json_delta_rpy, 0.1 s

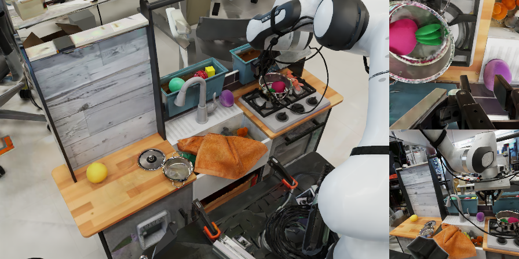R 690 -331 172, 22 2 -98, -11 99 0, 34. Camera -83 422 992, 59 -36 -72, -52 -85 0

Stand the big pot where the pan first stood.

{"arm": {"position": {"x": -1.9, "y": -3.7, "z": -1.4}, "rotation": {"roll": 0.0, "pitch": 0.3, "yaw": 0.2}, "grip": 0.32}}
